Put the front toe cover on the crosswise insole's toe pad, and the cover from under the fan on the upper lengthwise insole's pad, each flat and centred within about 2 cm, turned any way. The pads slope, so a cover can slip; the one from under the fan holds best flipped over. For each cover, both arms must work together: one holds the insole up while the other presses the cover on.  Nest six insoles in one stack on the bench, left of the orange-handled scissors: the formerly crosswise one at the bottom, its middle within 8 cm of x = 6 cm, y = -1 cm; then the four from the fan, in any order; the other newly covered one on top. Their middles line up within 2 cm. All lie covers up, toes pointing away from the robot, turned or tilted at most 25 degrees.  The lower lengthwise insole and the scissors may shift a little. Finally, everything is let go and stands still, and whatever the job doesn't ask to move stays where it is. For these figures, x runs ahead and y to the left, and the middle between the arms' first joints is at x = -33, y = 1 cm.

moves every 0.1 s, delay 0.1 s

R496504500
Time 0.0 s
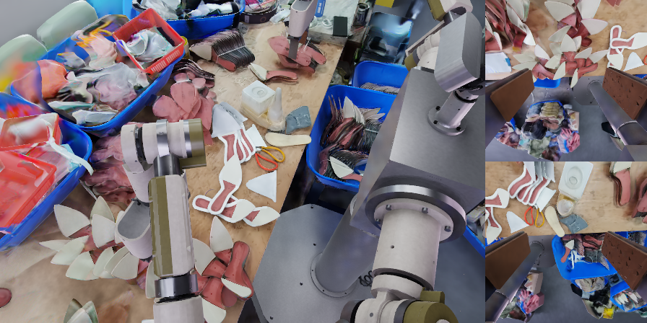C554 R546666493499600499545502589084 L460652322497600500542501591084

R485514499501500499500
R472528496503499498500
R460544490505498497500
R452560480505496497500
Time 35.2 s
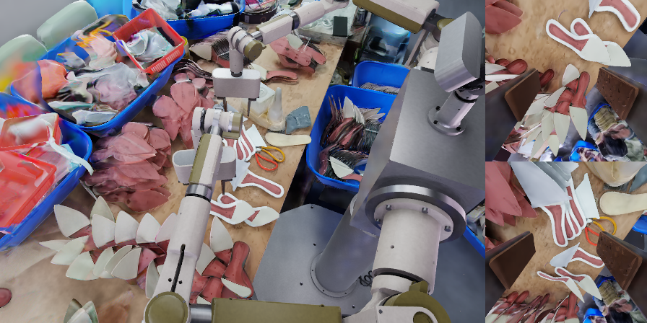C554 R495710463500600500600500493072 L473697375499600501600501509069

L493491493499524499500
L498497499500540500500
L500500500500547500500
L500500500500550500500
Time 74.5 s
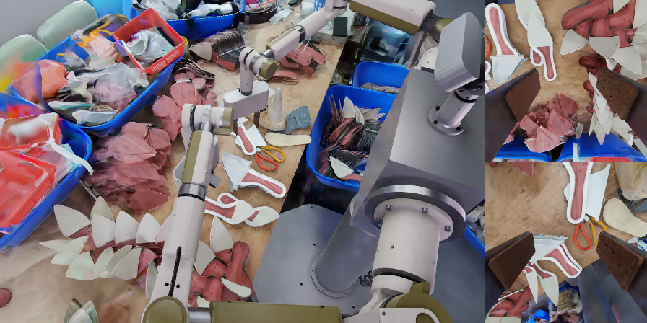C554 R501716453500600501591500541073 L471693373500600500454500411068

R483480526499511501500
R489486518500507501500
R495493508500504500500
R498498502
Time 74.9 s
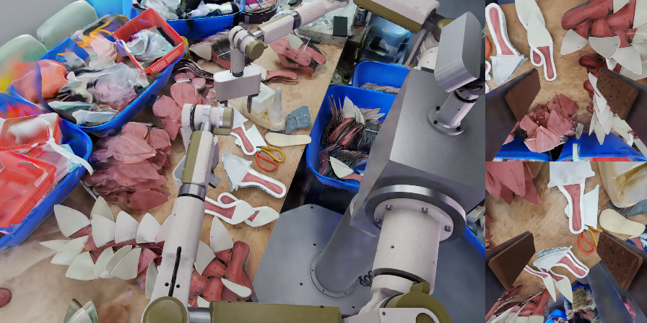C554 R495709463499600500596500528073 L471693373500600500454500411068

hold
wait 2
R501514501500499500500
R505550501499497499500
R515589500498495497500
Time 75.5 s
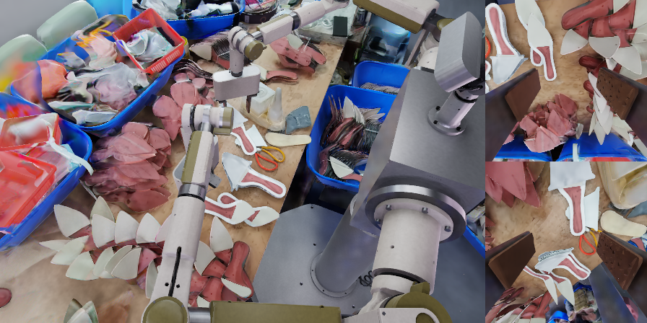C554 R495713464499600500596501528073 L471693373500600500454500411068

R527608498498494495500
R534601495498494495500
R528568494499495496500
R514528497
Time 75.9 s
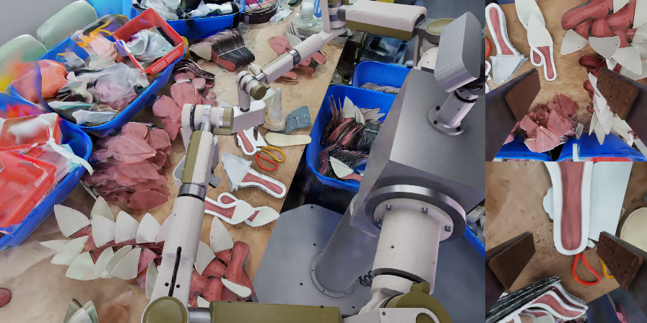C554 R504752462504600498593497536073 L471693373500600500454500411068

R503506500
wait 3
R500501500
R499502500
R499502500
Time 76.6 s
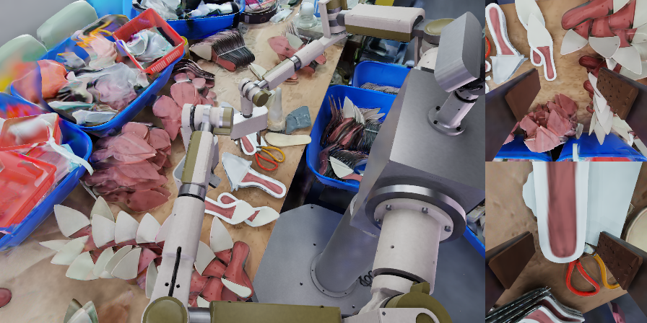C554 R506756462505600498593496537073 L471693373500600500454500411068

R499502500
hold
R499501500
R499502501499500499500
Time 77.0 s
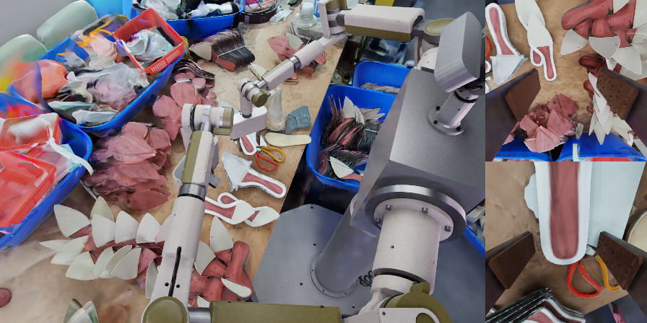C554 R506756462505600498593496537073 L471693373500600500454500411068

R499502501
R499502501
R499502500
R500502500
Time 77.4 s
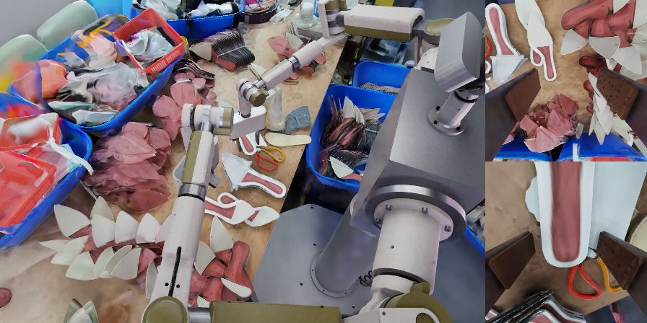C554 R505757463506600497593496537073 L471693373500600500454500411068

R500502499
R500503499
R500502500
R501502500
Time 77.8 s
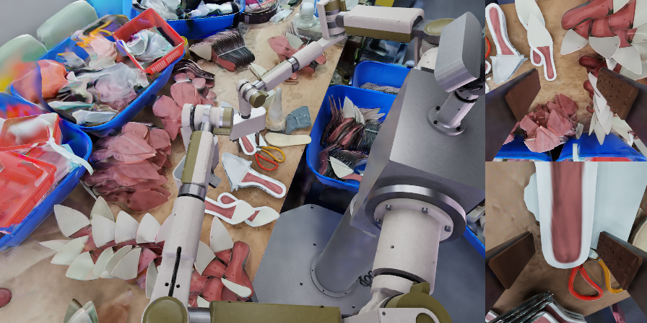C554 R505758463506600497593496537073 L471693373500600500454500411068

R501502500
R500503500
R500502500
R500500500
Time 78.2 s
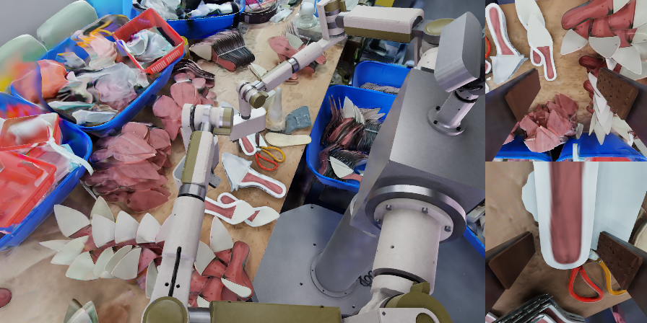C554 R505759463506600497593496537073 L471693373500600500454500411068

hold
R500499500
R500499500
R500499500
R500499500500500500460
R500500500500500500460
R500500500500500500471
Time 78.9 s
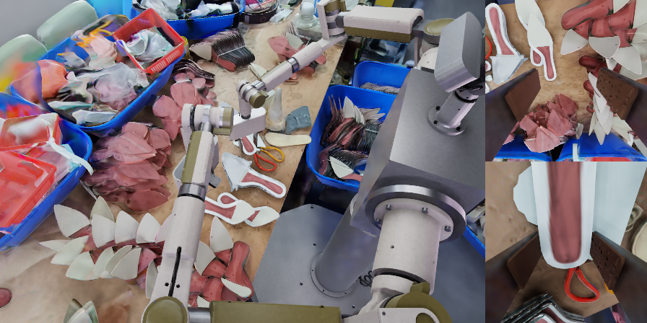C554 R505758463506600497593495537054 L471693373500600500454500411068

R500500500500500500471
R500500500500500500471
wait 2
R501492500
R503485499
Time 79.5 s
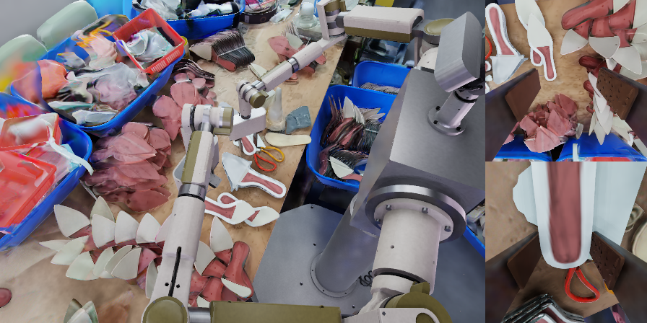C554 R505758463506600497593495537054 L471693373500600500454500411068

R505471499
R507460499
R507457494500498501490
R507458487500496501490
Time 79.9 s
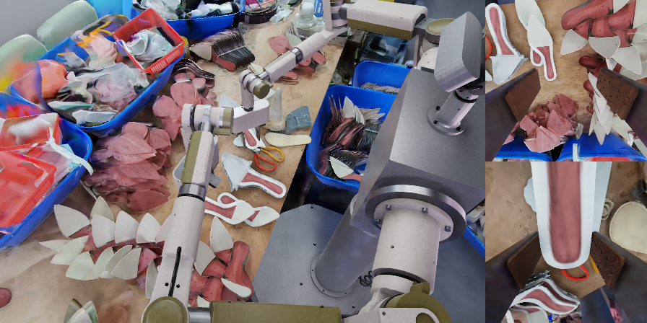C554 R508746461506600497592495538054 L471693373500600500454500411068

R508462475500492501490
R508465467500490502490
R508466462500489502490
R508467462501489502490
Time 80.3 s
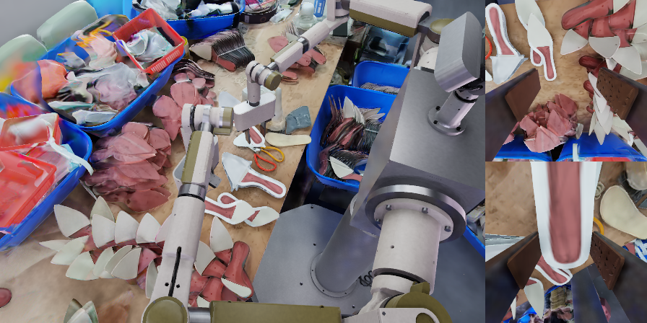C554 R512730450505600497588497548054 L471693373500600500454500411068

R508467461501489502490
R508466461500488501490
R508467462500489501490
R507468464500489502490
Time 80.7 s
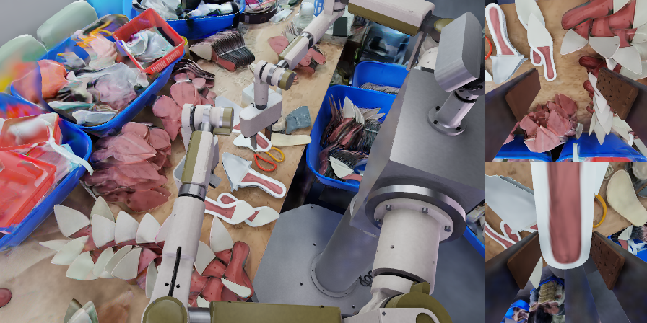C554 R515716434504600499579498562054 L471693373500600500454500411068

R505476473500492501490
R503484482500495501490
R502493491
R500498498
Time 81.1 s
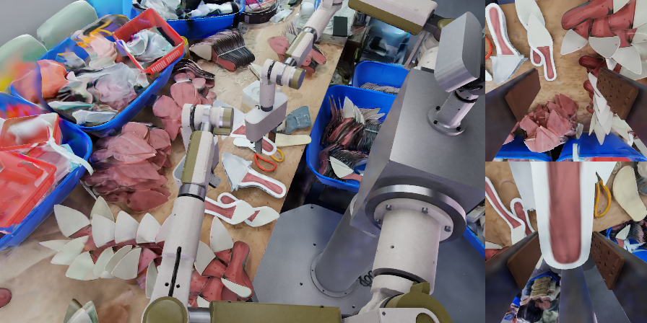C554 R517708424503600499572499569054 L471693373500600500454500411068

hold
hold
R501506500500499500490
R503524499501496500490
R507546496501493500490
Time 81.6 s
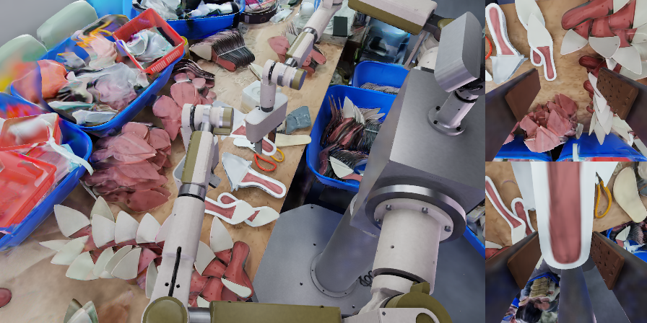C554 R517710424502600499571499571054 L471693373500600500454500411068

R513561491499491501490
R520567486499489501490
R526566483499489500490
R528558481498490500490
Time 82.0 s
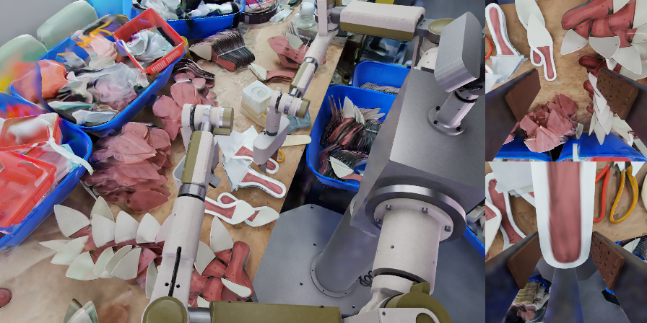C554 R522734420499600500560500580054 L471693373500600500454500411068

R525544482498493500490
R518527488498496500490
R508511495
R502502499
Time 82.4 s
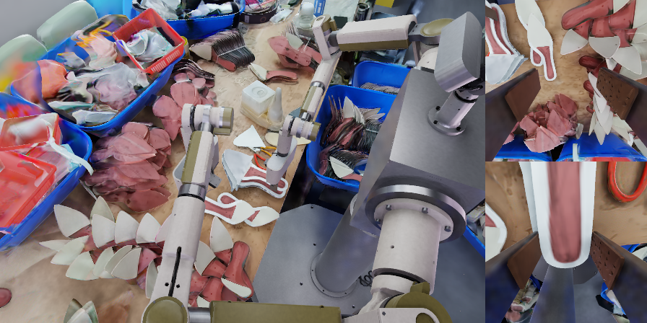C554 R531750414499600497552503585054 L471693373500600500454500411068

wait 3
R500501501
R499502501
R499502501
R499502501
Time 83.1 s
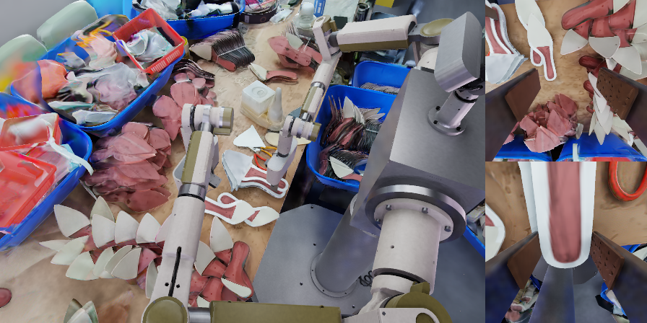C554 R531750414499600497552503585054 L471693373500600500454500411068

R499502501
R499503500
R499503500
R500502501
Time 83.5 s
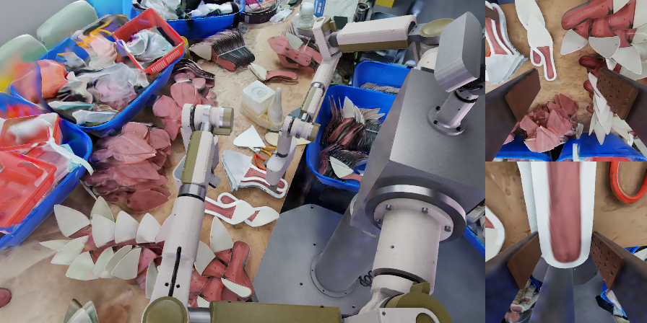C554 R530751414499600497552503585054 L471693373500600500454500411068

R499502501
R499502501
R500502500
R500503500
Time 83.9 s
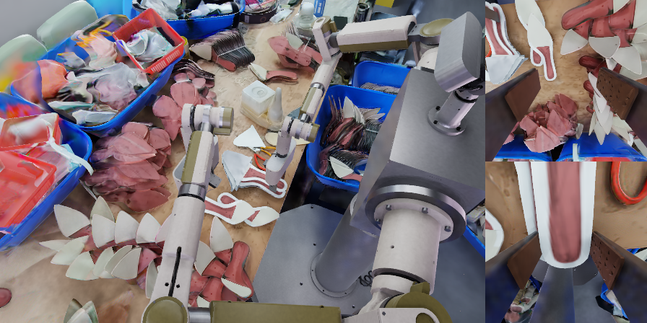C554 R530751414499600497552503585054 L471693373500600500454500411068

R500503500
R500500500
R500500500
hold
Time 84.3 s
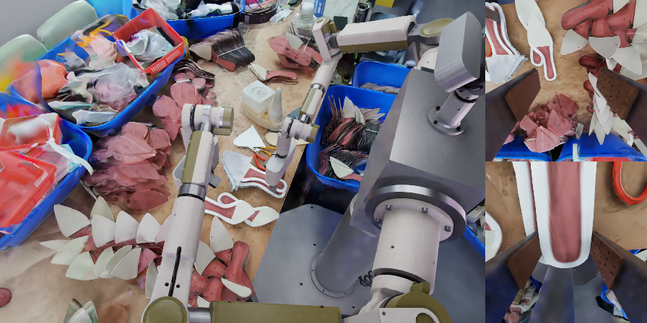C554 R530752414499600497552503586054 L471693373500600500454500411068

hold
R500500500500500500519
R500500500500500500519
R500500500500500500511
hold
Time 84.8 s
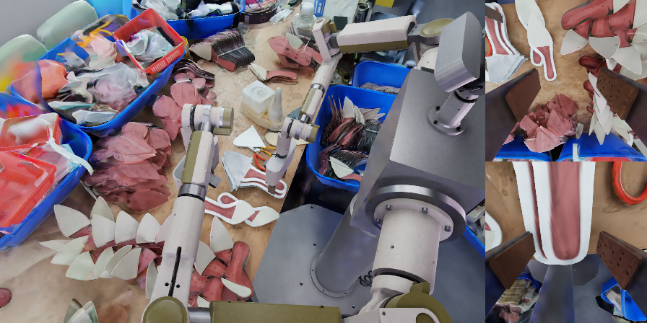C554 R530752414499600497552503586072 L471693373500600500454500411068

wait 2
R499494501
R498489502
R495479508500498500500
R493471513500496500500
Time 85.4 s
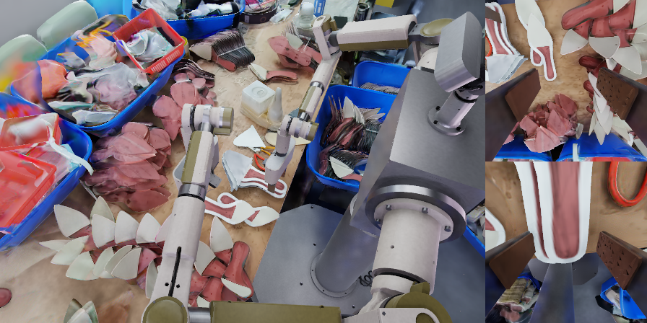C554 R529749415499600497551503586072 L471693373500600500454500411068

R487469525501490501500
R483470535501486501500
R481470540501485501505
R480471542501484501505
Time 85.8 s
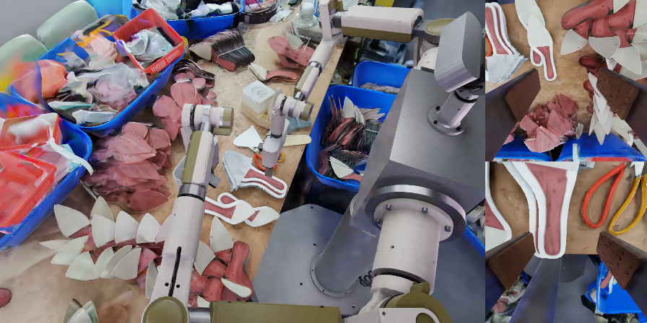C554 R525737426500600498536502593074 L471693373500600500454500411068

R480471542501484500500
R481471542501484500500
R481471542501483501500
R481471542501484501500
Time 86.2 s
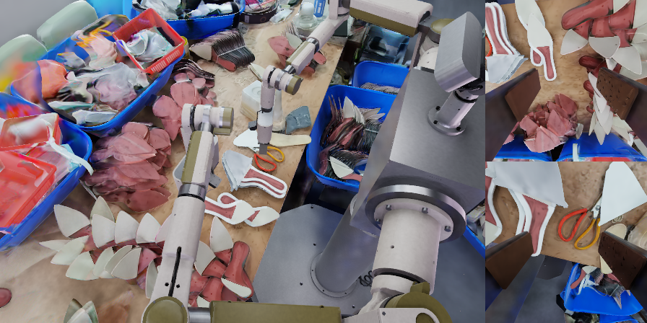C554 R517725443500600498509502600077 L471693373500600500454500411068

R481472540501485500506
R482473539501485500506
R487479529501489501500
R491486520500493501500
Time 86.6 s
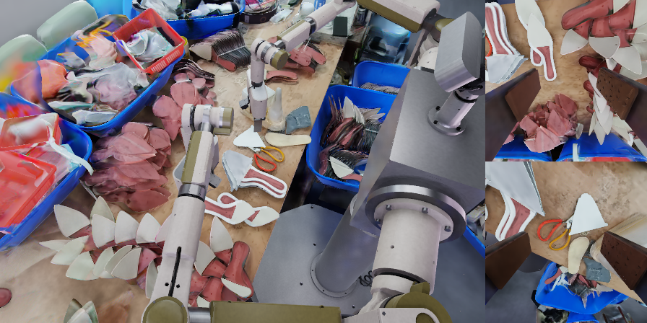C554 R510714459500600500486500599082 L471693373500600500454500411068

R496493509500496500500
R499498503
hold
hold
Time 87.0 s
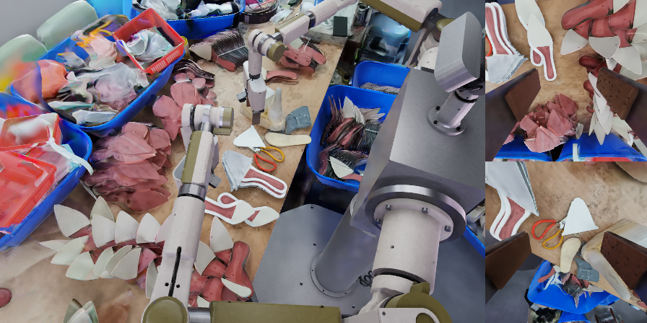C554 R509712463500600500481500598082 L471693373500600500454500411068

hold
R493512501499501500500
R478543506498502501500
R470579512498502502500
R475602516
R488601516501501500500
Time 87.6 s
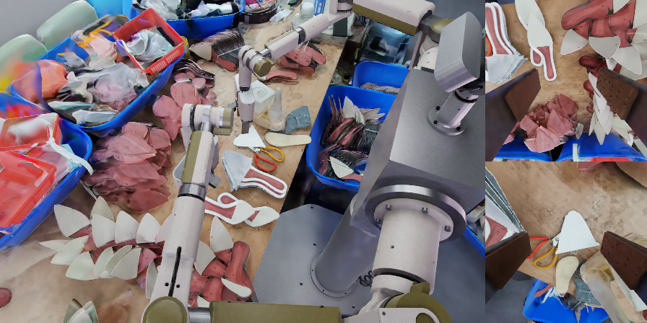C554 R498733467497600498483501599082 L471693373500600500454500411068

R499571510
R504531502
R502507500
hold
